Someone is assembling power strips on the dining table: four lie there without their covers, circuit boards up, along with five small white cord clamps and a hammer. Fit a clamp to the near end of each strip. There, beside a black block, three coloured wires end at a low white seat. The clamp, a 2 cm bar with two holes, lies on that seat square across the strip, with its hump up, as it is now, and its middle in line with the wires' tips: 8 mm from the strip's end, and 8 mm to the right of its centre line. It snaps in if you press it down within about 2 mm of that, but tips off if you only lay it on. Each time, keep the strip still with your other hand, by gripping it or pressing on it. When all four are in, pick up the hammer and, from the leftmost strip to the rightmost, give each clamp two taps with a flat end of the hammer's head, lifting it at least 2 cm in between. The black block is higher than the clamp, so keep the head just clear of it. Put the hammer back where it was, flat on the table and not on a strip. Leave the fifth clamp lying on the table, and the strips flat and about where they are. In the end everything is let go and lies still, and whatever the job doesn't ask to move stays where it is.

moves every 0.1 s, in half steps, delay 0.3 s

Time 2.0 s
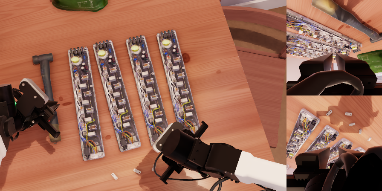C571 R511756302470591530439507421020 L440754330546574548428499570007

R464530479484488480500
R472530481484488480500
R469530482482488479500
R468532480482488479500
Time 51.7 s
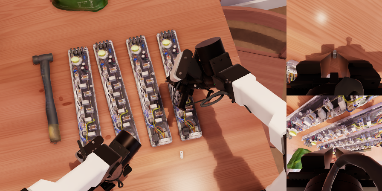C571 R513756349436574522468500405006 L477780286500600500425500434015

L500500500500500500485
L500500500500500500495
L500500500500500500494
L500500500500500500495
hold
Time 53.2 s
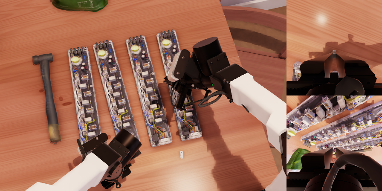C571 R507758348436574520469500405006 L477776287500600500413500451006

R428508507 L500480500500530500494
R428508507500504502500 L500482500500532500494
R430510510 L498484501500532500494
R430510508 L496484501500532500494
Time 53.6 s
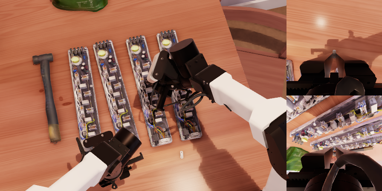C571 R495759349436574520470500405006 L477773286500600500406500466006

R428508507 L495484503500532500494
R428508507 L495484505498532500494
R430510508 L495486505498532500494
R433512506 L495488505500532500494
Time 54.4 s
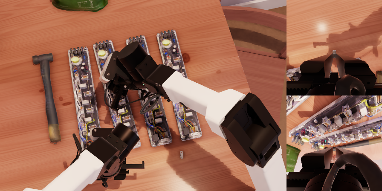C571 R464763350435573521469500405006 L475768288499600500400499507006

R451538507 L492492508498532500494
R472542504 L489494510500536498494
R490546508 L486496513500540498494
R501540506 L485496519500546498494
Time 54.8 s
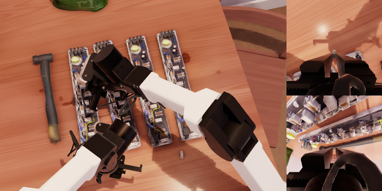C571 R454768351435574521469499405006 L474767290499600500403499524006

R510532502 L485498521499548498494
R510524500 L485498519498548500494
R512522501 L486498517498548500494
R513524499497502495500 L486498517499548498494
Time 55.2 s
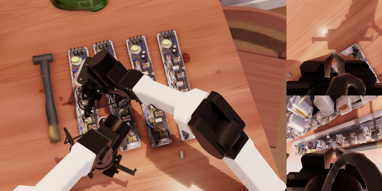C571 R452772351434572522468500405006 L470767294499600501414499551006

R513524499497502495500 L485498519499546498494
R513524499498502493500 L487500518499548498495
R513522499498502493500 L488502516499548498494
R513522499498502493500 L490504514499548498494
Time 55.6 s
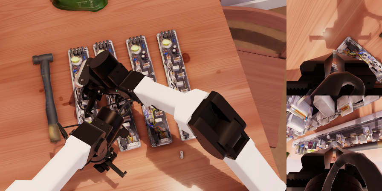C571 R452772351433571522469500405006 L467767297498600501429498571006

R511520498498502493500 L493506513499548496494
R511518498498502493500 L498510510499546496494
R511518498498502493500 L500514508499542496494
R511518498498502493500 L503512505499532496494
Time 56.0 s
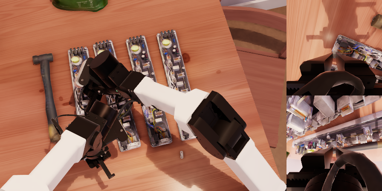C571 R452772351433571522469500405006 L464768300497600501456498590006

R511520498498502493500 L503510503499526496494
R511518498498502493500 L504512501499528496494
R511518498497502495500 L504516499499530496494
R511518498497502495500 L504510499499520496494
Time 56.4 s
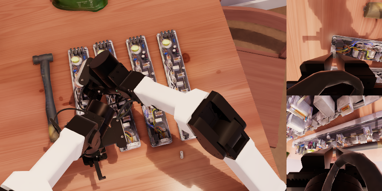C571 R452772351433571522469500405006 L464770301498600502472498596006

R511518498497502495500 L506504501499510496494
R511518498498502493500 L506500499499504496494
R511518498498502493500 L506500499
R511518498498502493500 L504500499
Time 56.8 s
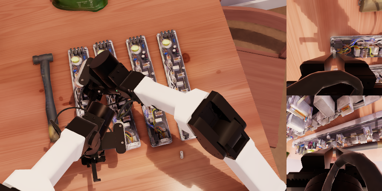C571 R452772351433571522469500405006 L463772301498600502485498599006

R511518498498502493500 L504500499
R511518498498502493500 L504500499
R511518498499502494500 L507498498
R511518498499502494500 L504498499
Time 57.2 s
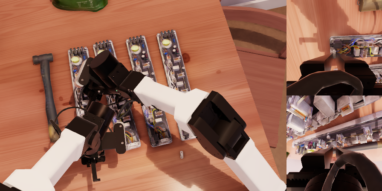C571 R452772351433571522469500405006 L463772301498600502485498599006

R511518498498502493500
R511518498498502493500
R511518498498502493500
R511518498499502494500
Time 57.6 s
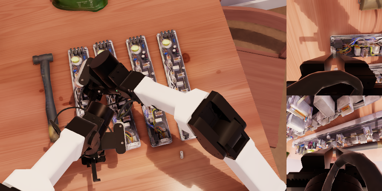C571 R452772351433571522469500405006 L464772301500600501486499599006

R511518498499502494500 L500502500
R511518498498502493500 L500502498
R511518498498502493500 L500508498
R511518498498502493500 L500512498
R511518498498502493500 L500516500
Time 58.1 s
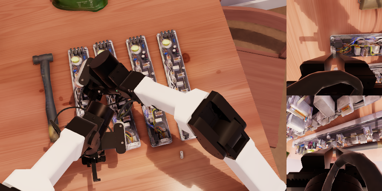C571 R452772351433571522469500405006 L464772301500600501486499599006

R511518498498502493500 L500518500
R511518498499502494500 L500516500
R511518498499502494500 L500508500
R511518498499502494500 L499506498
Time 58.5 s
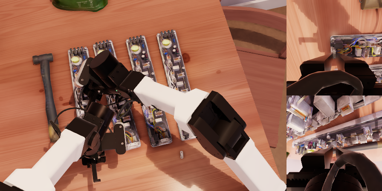C571 R452772351433571522469500405006 L464774301500600501486499599006

R511518498498502493500 L499506498
R511518498498502493500 L499506498
R511518498498502493500 L499506498
R511518498498502493500 L499506498
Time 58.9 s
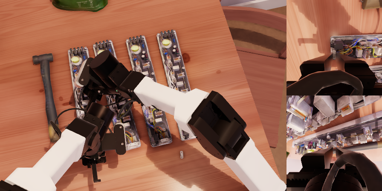C571 R452772351433571522469500405006 L464774301500600501486499599006

R511518498498502493500 L499506498
R511518498499502494500 L499506498
R511518498499502494500 L499502498498500501514
R511518498498502493500 L498498500498500501507
R506506499498502493500 L498500500500500502505
R502494500498502493500 L497500503
R506466501499504496500 L497476503503486495500
R508438500500506498500 L499452504505474489500
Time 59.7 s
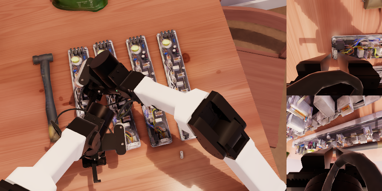C571 R452772351434572522469500405006 L464774300500600500486500599014

R525424498501508502500 L496450509506468485528
R535414500506508510500 L491464512503470486528
R545416503506508510500 L488472514501472488515
R549426504506506510500 L484478523503472486500
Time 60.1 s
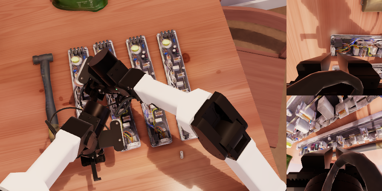C571 R458767350440577522464499407006 L464768302507600504472498596033

R551432500506506510500 L480486530503472486500
R553436501508506510500 L477492536505474487500
R528446503508502510500 L486494525504484491500
R528444505508502510500 L485494527504482491500
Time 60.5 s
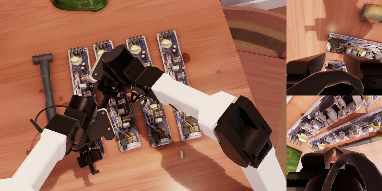C571 R469760349441577525460499408006 L460765305513599505457501590041

R541442500508502510500 L482496533503478488500
R553434501508504510500 L475494541505474487500
R528444503508502510500 L485494527504484491500
R529448499506500510500 L485494527504482491500
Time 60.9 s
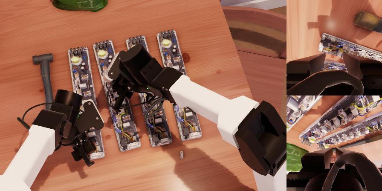C571 R481754348442576529455499411006 L455765311519598509444503583041

R543446494506500510500 L482494533505478489500
R556436497508504510500 L474494541507474487500
R531448499508500510500 L485494529504482491500
R530452495506500510500 L485494529504482491500
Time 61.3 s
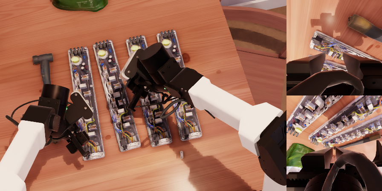C571 R490749347443576530453499412006 L452765315523597513436505577041

R543450492506500510500 L481494535505480489500
R557440493508502510500 L474494541505474487500
R532452497508500508500 L483494529504482491500
R532456494508500508500 L483492529504482491500
